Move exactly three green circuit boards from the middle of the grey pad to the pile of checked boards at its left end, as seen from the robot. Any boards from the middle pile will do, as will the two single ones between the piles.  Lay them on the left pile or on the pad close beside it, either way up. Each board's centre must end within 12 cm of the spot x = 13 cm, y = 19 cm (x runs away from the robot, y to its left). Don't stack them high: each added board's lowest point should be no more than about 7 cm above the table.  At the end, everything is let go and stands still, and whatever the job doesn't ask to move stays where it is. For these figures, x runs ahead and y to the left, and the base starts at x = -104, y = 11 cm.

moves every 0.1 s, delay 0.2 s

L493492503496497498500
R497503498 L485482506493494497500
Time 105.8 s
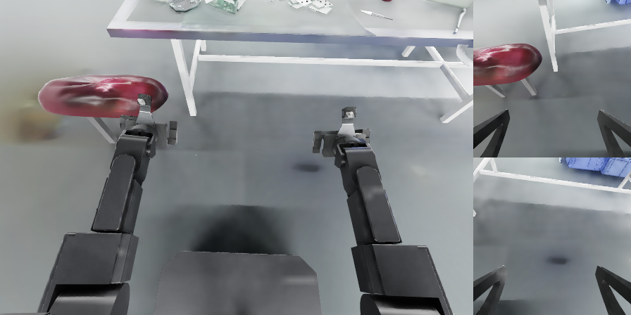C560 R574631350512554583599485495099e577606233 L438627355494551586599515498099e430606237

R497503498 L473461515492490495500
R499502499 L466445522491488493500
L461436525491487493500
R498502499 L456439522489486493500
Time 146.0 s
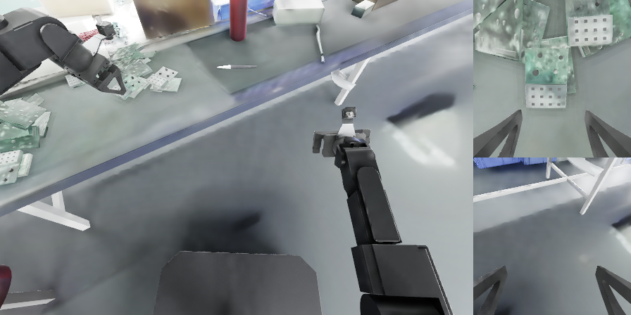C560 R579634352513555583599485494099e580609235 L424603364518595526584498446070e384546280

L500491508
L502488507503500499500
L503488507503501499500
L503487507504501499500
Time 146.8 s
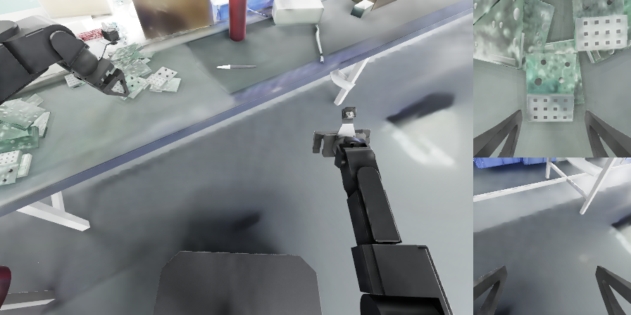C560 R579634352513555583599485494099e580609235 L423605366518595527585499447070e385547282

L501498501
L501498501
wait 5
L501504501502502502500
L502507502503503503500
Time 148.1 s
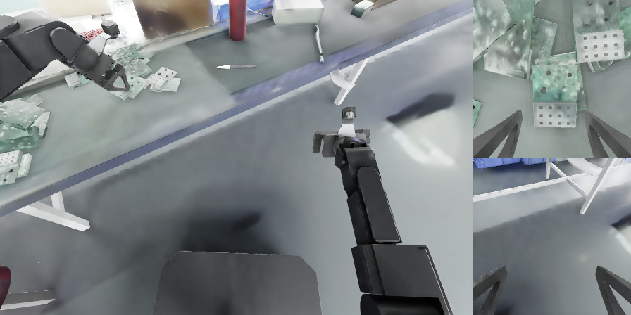C560 R579634352513555583599485494099e580609235 L424603369517593532584504445070e386546282

L497519493497500502500
L495517491497500502500
L496515492497500501500
L496514492497500501500
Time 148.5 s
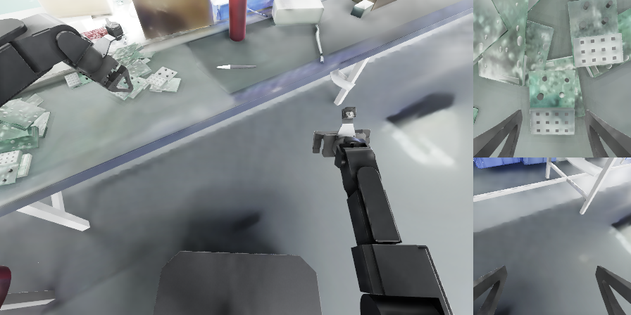C560 R579634352513555583599485494099e580609235 L425604370517593533583504444070e386547283

L496514492497499501500
L495514492497499501500
L496511494
L496505497
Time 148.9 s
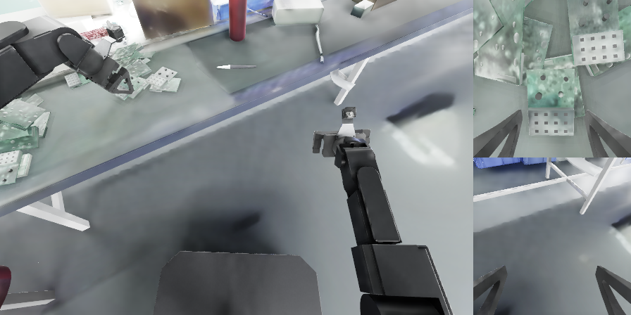C560 R579634352513555583599485494099e580609235 L426606369517593532583504444070e386547283

L497501499
L498502499
hold
hold
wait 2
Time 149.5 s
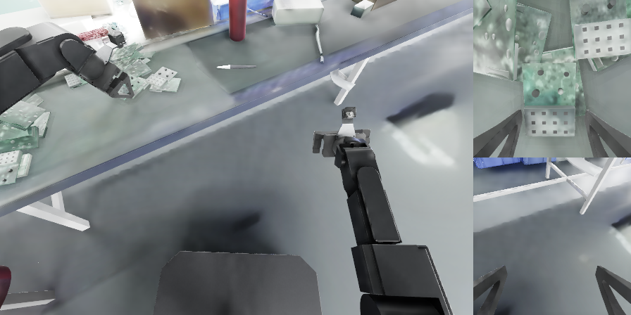C560 R579634352513555583599485494099e580609235 L425608368517594531583504444070e386548282

hold
L500500500500500500475
L500500500500500500475
L500500500500500500487
L500500500500500500492
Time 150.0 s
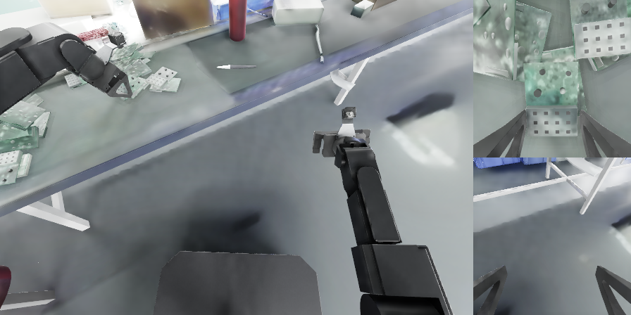C560 R579634352513555583599485494099e580609235 L425608368517594531583504444056e386548282

L500500500500500500492
L500500500500500500492
L499488498
L498477496
L491462489
L488452485
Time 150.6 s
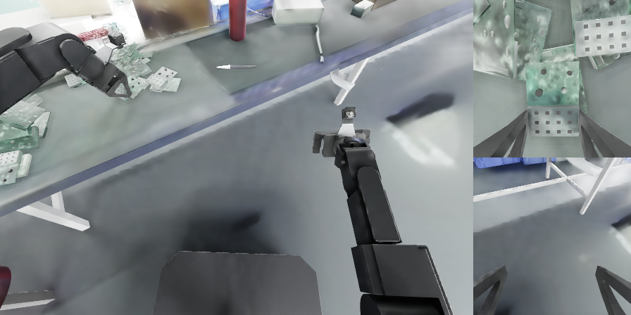C560 R579634352513555583599485494099e580609235 L424608367516594529583503445054e386547281

L488456487504501499490
L492466490504501499490
L500479496503501499490
L503485501503501499490
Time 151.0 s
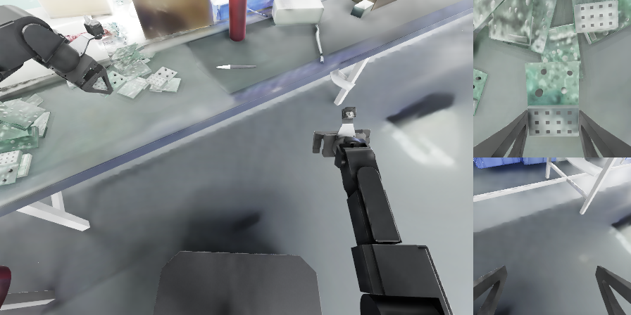C560 R579634352513555583599485494099e580609235 L418598360515595528584503445054e380543275

L504489503
L503490503
L503490503
L502490503
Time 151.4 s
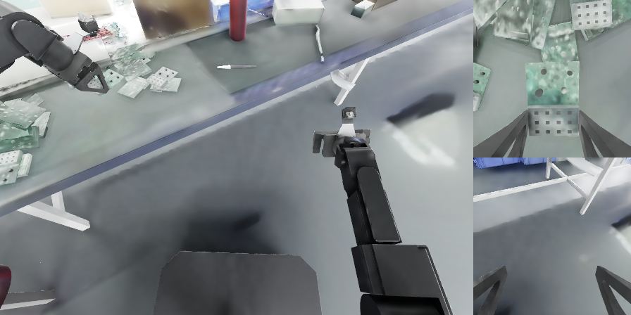C560 R579634352513555583599485494099e580609235 L418596359515595529583503445054e379541274

L502491503
L500493502
L500494502
L499496501
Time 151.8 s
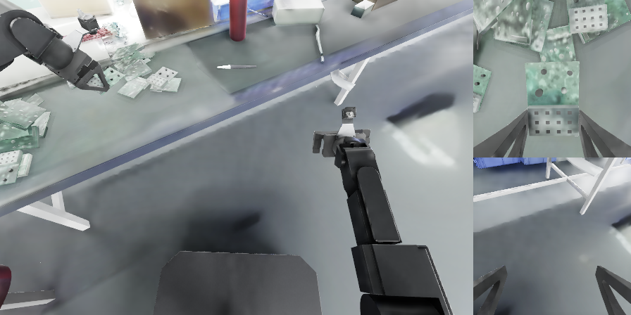C560 R579634352513555583599485494099e580609235 L419595359516594530583503444053e379541273

L500498501
hold
hold
hold
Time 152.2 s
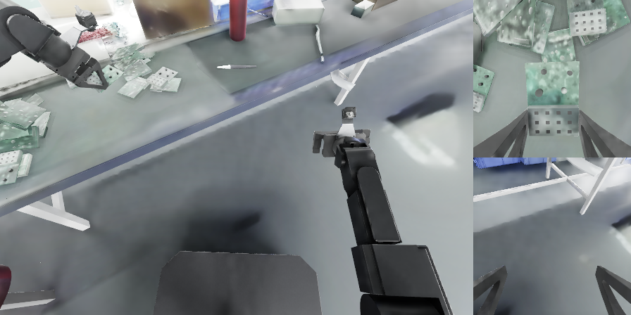C560 R579634352513555583599485494099e580609235 L419594359516594530583504444053e378540273

L493500491499494500490
L487500481499489500490
L476502462497483501490
L471510448494477500490
L470510441494476500490
L470506440496476500490
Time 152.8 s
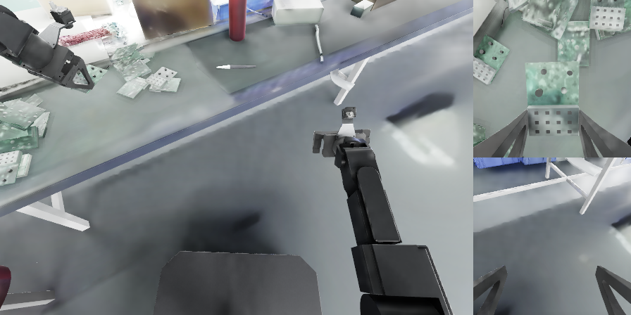C560 R579634352513555583599485494099e580609235 L411591352510594533594502466053e374537265

L470505439496479500490
L468506438495481501490
L466506440495484502490
L466506440495488501490
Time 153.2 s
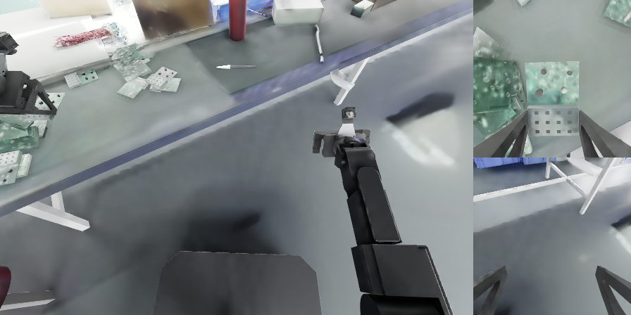C560 R579634352513555583599485494099e580609235 L396592331500595531600499502053e367525247

L466507443495490502490
L465511444494491503490
L479524457495494501490
L485532468495496501490
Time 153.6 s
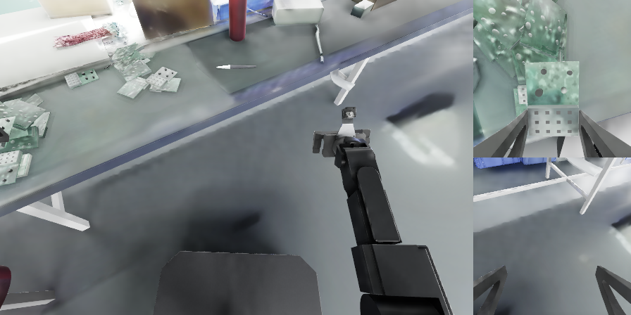C560 R579634352513555583599485494099e580609235 L381591312494595529598499521053e367506235

L497535481495499499490
L498533488495499499490
L500528494497500499490
L499523494
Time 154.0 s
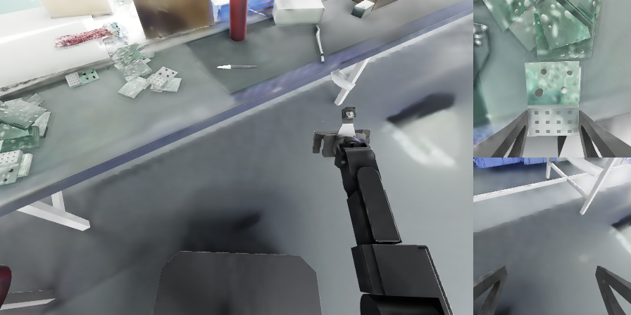C560 R579634352513555583599485494099e580609235 L377598303492596527597501525053e368500234

L498519492497500501490
L498518493497500501490
L500517492497500500527
L499514493497500500527
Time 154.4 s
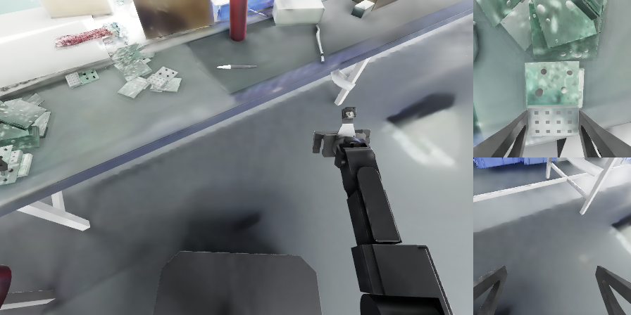C560 R579634352513555583599485494099e580609235 L377603303493596527597500525053e367504236

L498511492497500500520
L499511493497500500500
L499511492497500500500
L499511493497500500500
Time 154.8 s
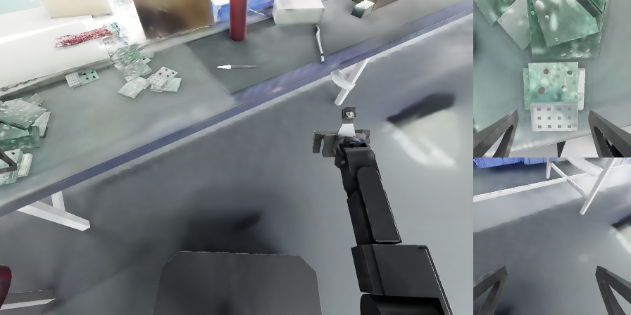C560 R579634352513555583599485494099e580609235 L377604303493596527597500525079e367505236

L500508495
L500504498
L500502498
L499501498
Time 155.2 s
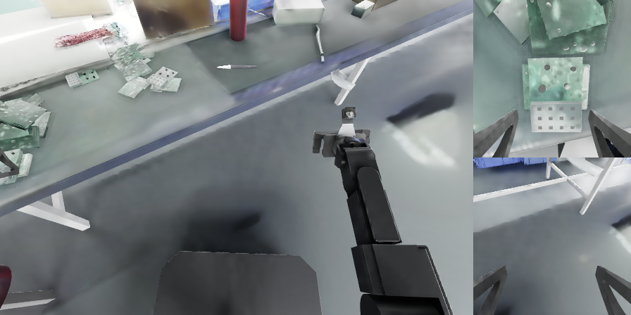C560 R579634352513555583599485494099e580609235 L377606302493596526597501525079e367505237

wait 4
L500489500
L500478500
L502461498
L504449497
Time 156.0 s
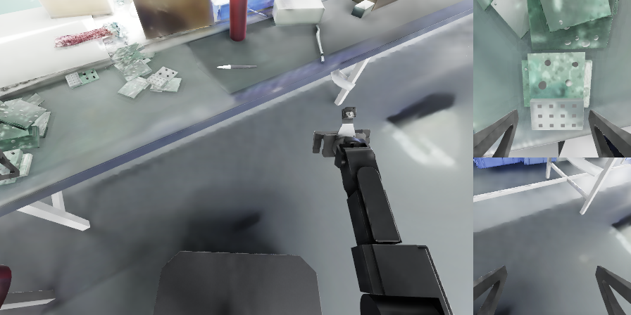C560 R579634352513555583599485494099e580609235 L377606300493597523597501525079e367504236

L507455498504501501500
L510468497504501500500
L510483499
L507489503
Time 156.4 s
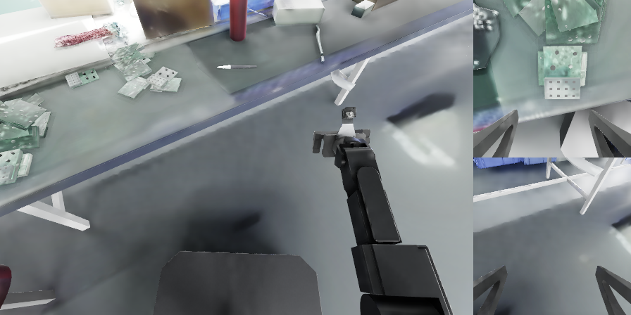C560 R579634352513555583599485494099e580609235 L376593297491597522597503526079e370494231

L502492504
L503492504
L502492504
L502492504
L501495503
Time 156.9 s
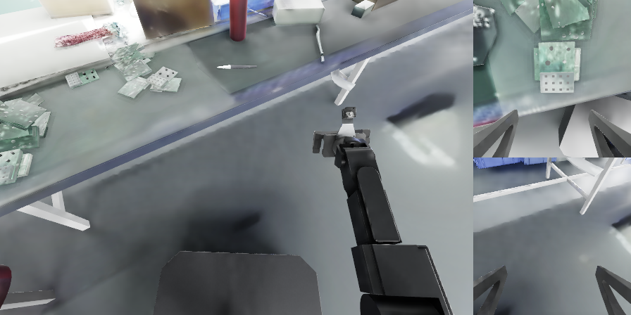C560 R579634352513555583599485494099e580609235 L378591296492597523597502525079e370492230

L501497502
L501498501
L501498501
hold
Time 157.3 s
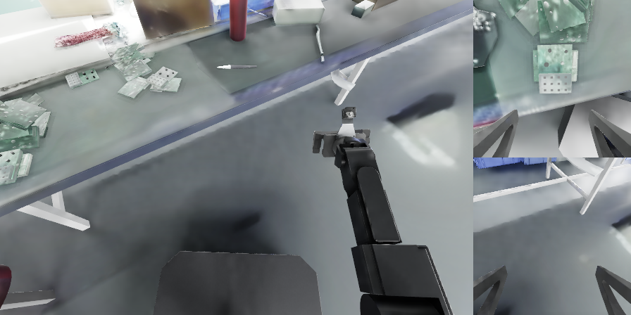C560 R579634352513555583599485494099e580609235 L378590297492597524597501525079e370492229

hold
hold
hold
hold
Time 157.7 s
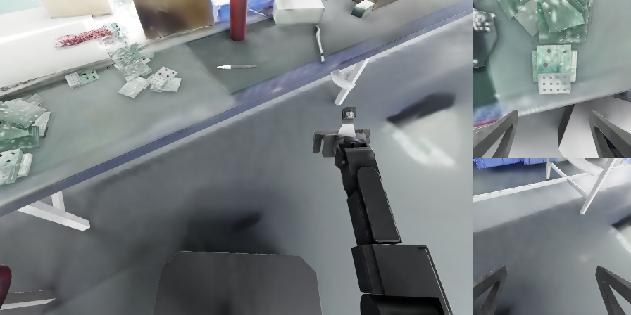C560 R579634352513555583599485494099e580609235 L379589297493597524597501525079e370492229

hold
hold
hold
hold
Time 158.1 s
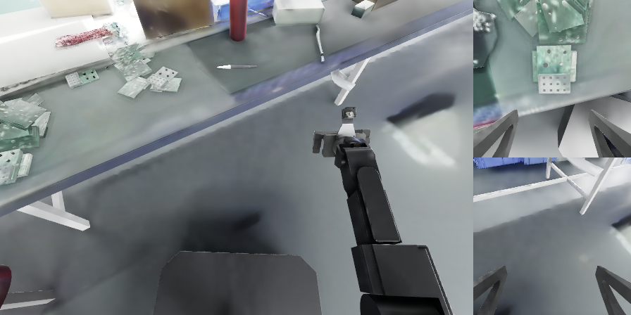C560 R579634352513555583599485494099e580609235 L379589297493597525597501525079e370492229

hold
hold
hold
hold
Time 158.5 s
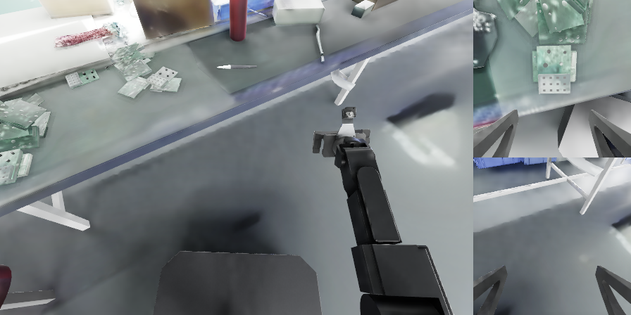C560 R579634352513555583599485494099e580609235 L379589297492597525597501525079e370492229

done
